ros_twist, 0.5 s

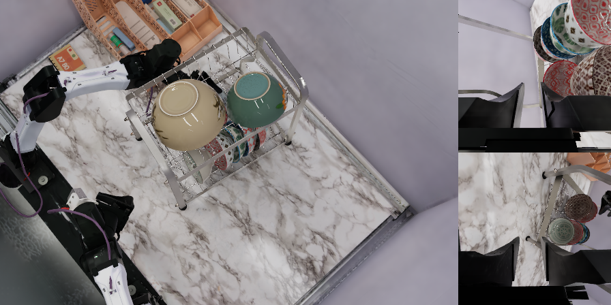R 147 -43 171, 45 56 -70, 77 16 62, 39. L 538 31 182, 28 -92 -29, -54 10 -84, 32. Camera 222 -401 1592, 16 19 -97, 75 -66 0

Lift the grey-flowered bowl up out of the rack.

right_twist: {linear: {x: 0.000, y: 0.000, z: 0.001}, angular: {x: 0.00, y: 0.00, z: 0.00}}
right_gripper: {position: 0.038}
left_twist: {linear: {x: 0.000, y: 0.001, z: -0.001}, angular: {x: 0.00, y: 0.00, z: 0.01}}
left_gripper: {position: 0.032}
